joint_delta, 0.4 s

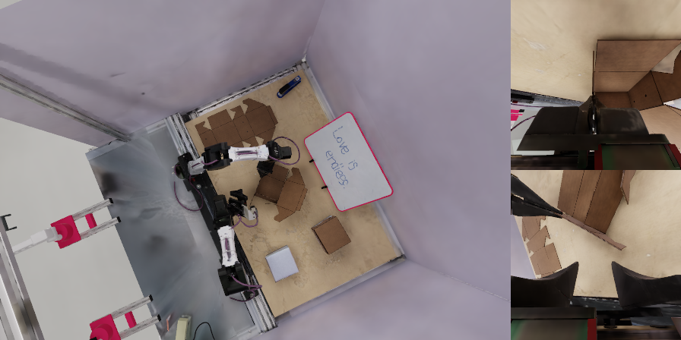R joints 78 104 63 -27 44 100, 175 65 63, 73 11 -68, -32 -81 -48, 69. L joints -19 122 95 -70 14 -59, 317 123 61, -20 -19 -96, 66 -75 1, 2. Camera 236 43 1490, 4 8 -100, 89 -45 0

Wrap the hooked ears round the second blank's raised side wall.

R496485499512531498501 L500500500500500500498
